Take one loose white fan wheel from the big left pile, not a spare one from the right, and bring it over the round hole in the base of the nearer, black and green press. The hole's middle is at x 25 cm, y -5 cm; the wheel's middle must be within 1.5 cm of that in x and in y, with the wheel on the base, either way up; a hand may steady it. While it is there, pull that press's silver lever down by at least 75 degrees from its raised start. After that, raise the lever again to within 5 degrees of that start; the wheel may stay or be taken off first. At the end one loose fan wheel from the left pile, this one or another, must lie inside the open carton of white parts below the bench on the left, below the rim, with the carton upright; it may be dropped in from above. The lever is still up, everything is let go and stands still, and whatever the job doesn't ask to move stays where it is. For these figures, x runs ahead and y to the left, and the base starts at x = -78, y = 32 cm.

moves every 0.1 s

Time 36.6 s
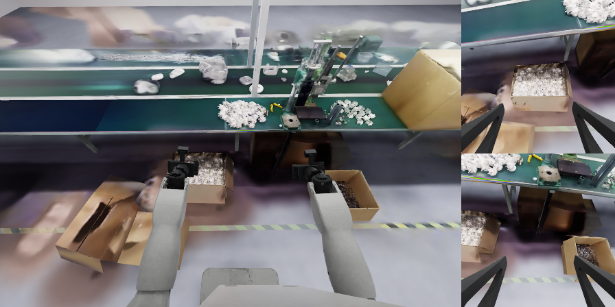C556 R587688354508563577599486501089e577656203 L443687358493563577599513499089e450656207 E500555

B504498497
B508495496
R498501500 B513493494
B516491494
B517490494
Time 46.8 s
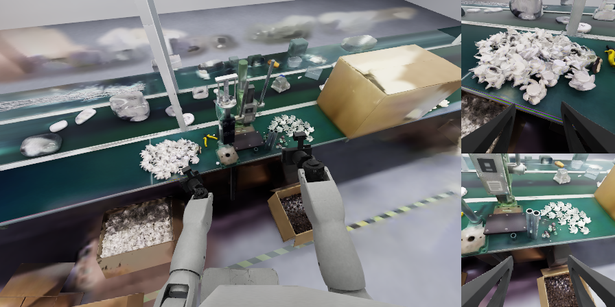C556 R566661367495551586599491510072e572653214 L437714362446538575582501558059e468652220 E500555

R493492503 L494506501502496500500
R496495502 L498504501e494500504
R497497501 Le493500502
hold
L496498501
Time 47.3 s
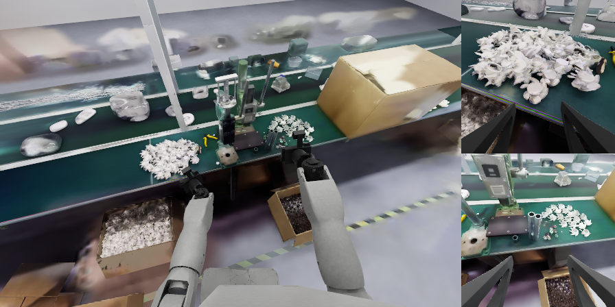C556 R565659368495551586599492511072e572653215 L437716362445538574580500560059e467652222 E500555

L497499500
L498499500
L498499500
L498499500
hold
hold
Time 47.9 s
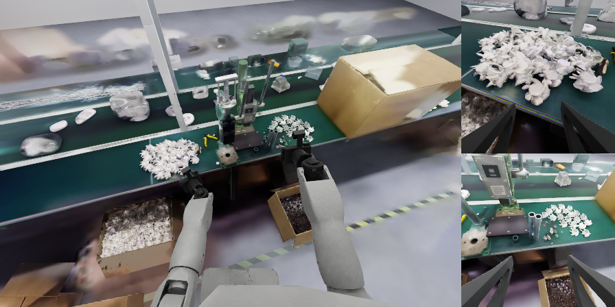C556 R565659368495551586599492511072e572653215 L436716362444538574580500560059e466652222 E500555

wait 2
L494505507
L490509512
L488508514
L492503510
L495503508e488499509
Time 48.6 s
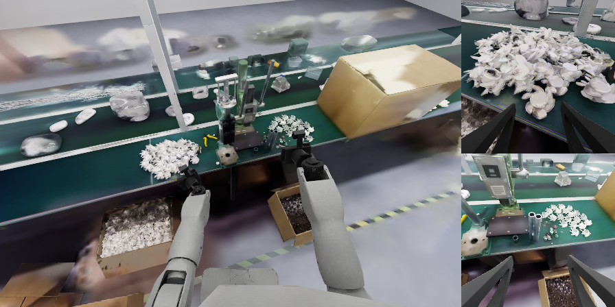C556 R565659368495551586599492511072e572653215 L432718367444537574580500561059e465651228 E500555

L497506507e488499509
L493506506
L492504505
L495503506
L497504506
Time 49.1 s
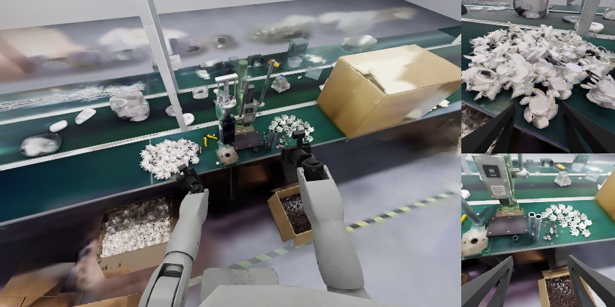C556 R565659368495551586599492511072e572653215 L429721369444537574580500560059e461651232 E500555

L497504506
L497503504
L499501503500500500495
L500501501500501500495
L501501500500501500490e495500500
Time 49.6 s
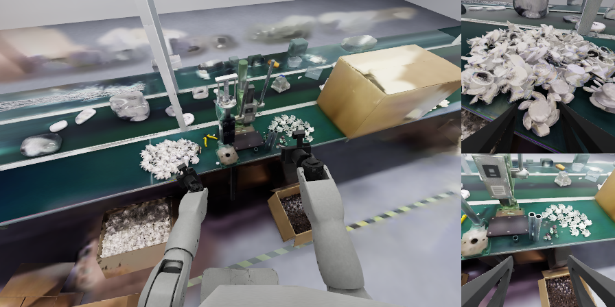C556 R565659368495551586599492511072e572653215 L428721370444537574580500560053e461650234 E500555

L501501500500500500490
L500500500500500500490
L501501500500500500490
L501501500500500500495
L501501500500500500495
